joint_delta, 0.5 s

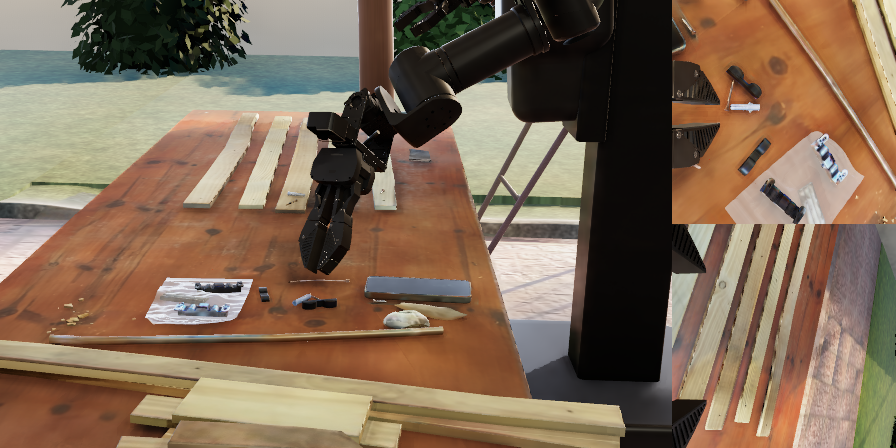R joints 26 -21 -75 -154 1 74 94, 268 -453 255, 75 29 -60, 37 -93 1, 108. L joints 99 84 76 -89 129 12 49, 370 735 42, 20 53 -82, 85 -51 -12, 18. Camera 254 2121 516, 6 -96 -29, -100 -7 1

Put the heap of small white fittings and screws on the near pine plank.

L500511499541497518476501
